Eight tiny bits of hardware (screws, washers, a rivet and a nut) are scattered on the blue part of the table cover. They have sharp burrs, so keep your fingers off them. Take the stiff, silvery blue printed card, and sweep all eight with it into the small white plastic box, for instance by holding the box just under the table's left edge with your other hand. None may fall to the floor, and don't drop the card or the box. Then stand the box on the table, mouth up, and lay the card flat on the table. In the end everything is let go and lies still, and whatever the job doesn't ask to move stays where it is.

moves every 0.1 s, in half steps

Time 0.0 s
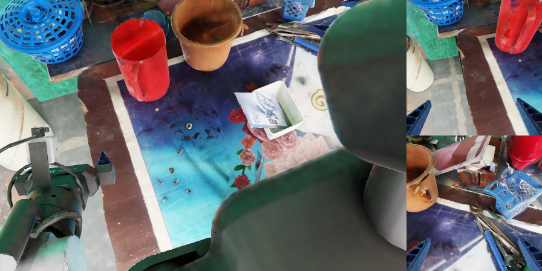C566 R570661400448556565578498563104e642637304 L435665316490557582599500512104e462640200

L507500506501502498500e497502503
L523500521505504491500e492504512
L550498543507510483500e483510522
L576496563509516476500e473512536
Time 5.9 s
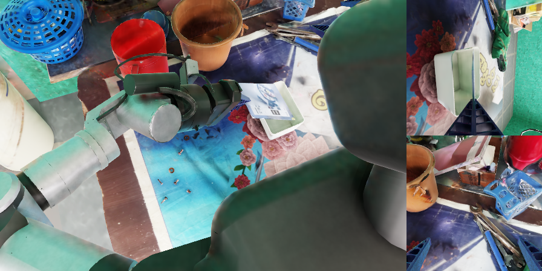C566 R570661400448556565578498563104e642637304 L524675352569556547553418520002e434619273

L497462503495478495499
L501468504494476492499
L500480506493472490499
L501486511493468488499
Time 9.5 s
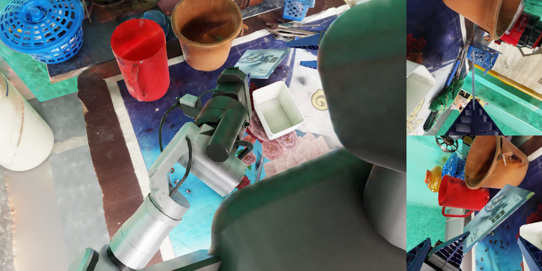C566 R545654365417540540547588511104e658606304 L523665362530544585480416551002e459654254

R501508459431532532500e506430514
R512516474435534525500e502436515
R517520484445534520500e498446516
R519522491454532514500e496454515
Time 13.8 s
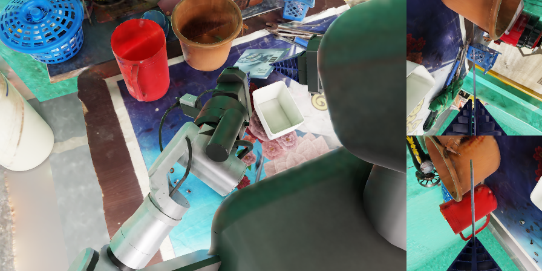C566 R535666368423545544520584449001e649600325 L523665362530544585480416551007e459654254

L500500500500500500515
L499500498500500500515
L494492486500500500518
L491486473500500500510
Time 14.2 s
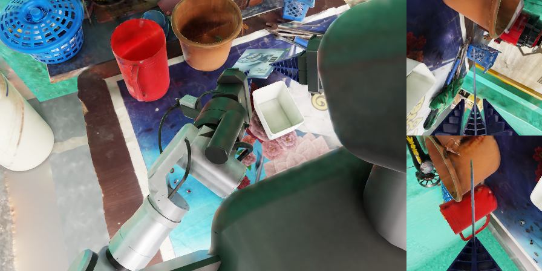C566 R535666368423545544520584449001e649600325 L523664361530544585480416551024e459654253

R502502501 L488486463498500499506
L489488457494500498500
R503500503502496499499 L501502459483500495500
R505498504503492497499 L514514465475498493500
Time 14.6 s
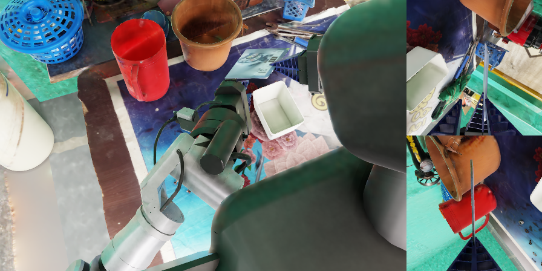C566 R536666368422545543521584450001e649599325 L522664351531551580478422559029e457653250

R510498509505488491499 L523520471471498492500
R513496512506486487499 L530524473467498491500
R514494516508482488499 L530528475465496490506
R514496516508480488499 L530530475465496492506
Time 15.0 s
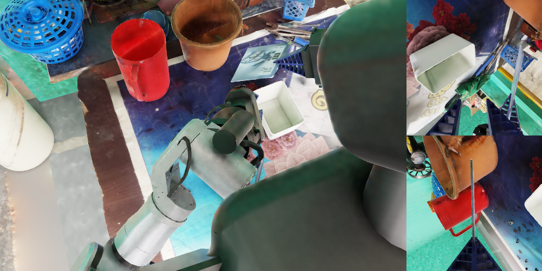C566 R538665370421550536533583456001e648594326 L529671345534568565472441576033e462655257

R515494519510480486499 L528532475466496495506
R515494519510480488499 L527530477466494495500
R516496517510480488499 L529534477464494494500
R515494519510482488499 L530536482466494495500
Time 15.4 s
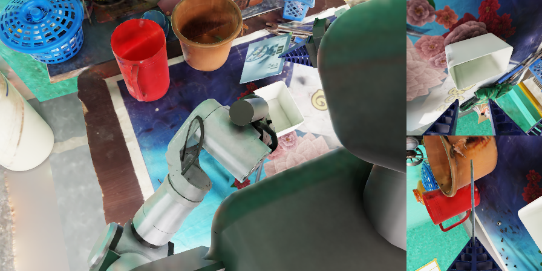C566 R541665372421555528545583466001e647590328 L534677340535579549468461586037e468655264

R511496513506488493499 L517524492480496498500e494484536
R508498509503494497499 L515522498485496500500e482480534
R505500505501494496499 L513526499487498501500
R505498505501494496499 L517526499488498499500
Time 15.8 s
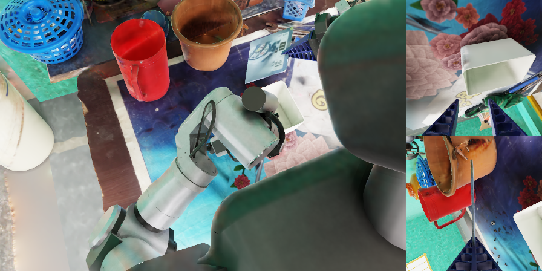C566 R543664374422557524551581472001e647589328 L539683338535585538465474590037e468653271

R505498505503494497499 L513520499490498499500
L511516499490498499500e488482528
R501498504 L506512500494498500500e480478527
R501498502502498499499 L501510502497500503500
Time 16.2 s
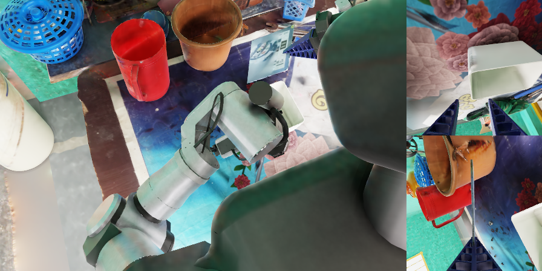C566 R543664375422558523553581474001e646589329 L541685338536587534463480591037e468651274

L504510501496500501500
R500498500500496500499 L506508502496498501500
R502500501 L506508502496498501500e491486516
R501500504501498498499 L506508500e486484519
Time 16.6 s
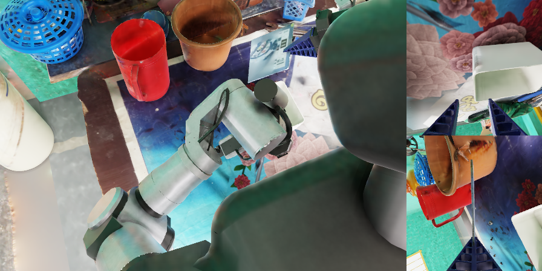C566 R543664375422558522553581475001e646589329 L543687338535588531463483591037e468649277

L499508502498500501500
L499506502
L497502503
hold
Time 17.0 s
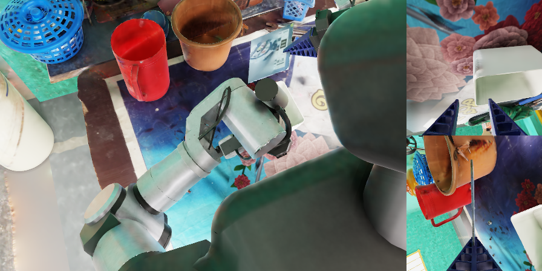C566 R543664375422559522554581476002e646589329 L543689338535589530463484591037e467648278

hold
hold
hold
L505508505
L512520510500496500500
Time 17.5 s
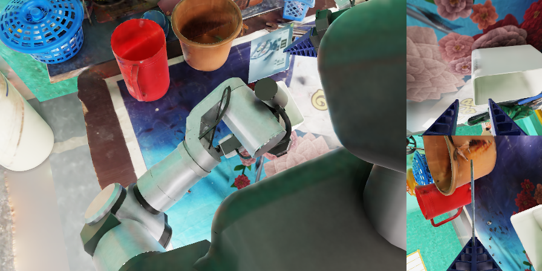C566 R543664375422559522554581476002e646589329 L543689339535589531462483591037e468648278

L520538512
L525550513
L520552512e507496510
L516546511e502492513
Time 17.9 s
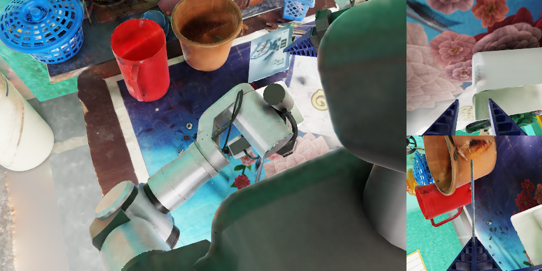C566 R543664375422559522554581476002e646589329 L548698342535588531461484591037e471649279

L502526507
L501516502
L506510502
L504508501500500500462e496492507
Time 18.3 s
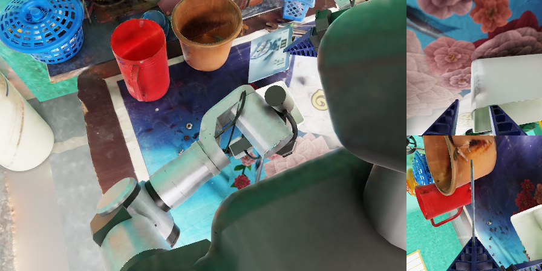C566 R543664375422559522554581476002e646589329 L548701343535589531461484591037e471649280

L501504498500500500462e493492509
L496504499499500502476
hold
hold
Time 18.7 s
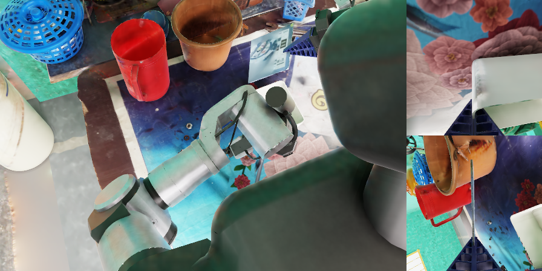C566 R543664375422559522554581476002e646589329 L549701343535589531461484591002e470648281

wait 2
L498498499
L498494499
L500480500
L502468501
L503460505e488478521
